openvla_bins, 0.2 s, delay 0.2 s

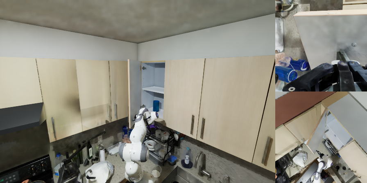R -48 347 1417, -72 31 62, -31 -94 11, 0. Camera 1285, 0 -98 -20

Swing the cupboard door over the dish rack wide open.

112 127 134 128 128 128 1
